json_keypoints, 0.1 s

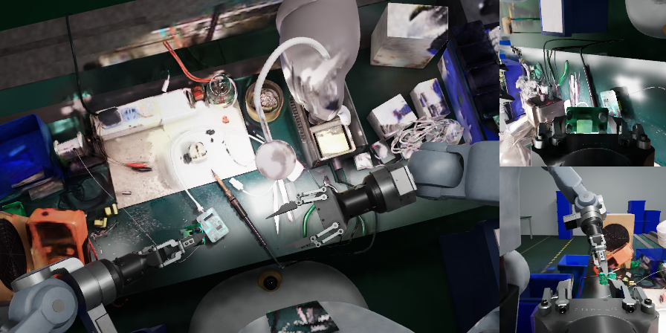R 233 -23 176, -11 98 -17, 99 11 0, 54. L 264 131 110, 22 -77 -59, 5 62 -79, 62. Camera 183 39 1108, 19 -5 -98, -24 -97 0
{"right": {"points": [246.0, -140.5, 196.9, 195.8, -27.3, 176.3, 269.4, -18.8, 176.4]}, "left": {"points": [236.7, 224.1, 180.7, 265.6, 156.3, 77.7, 261.6, 106.1, 141.8]}}

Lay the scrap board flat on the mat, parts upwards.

{"right": {"points": [246.0, -140.7, 197.0, 195.2, -27.5, 176.0, 270.4, -19.1, 176.1]}, "left": {"points": [250.4, 224.0, 187.9, 277.6, 158.4, 89.0, 274.5, 128.2, 116.7]}}
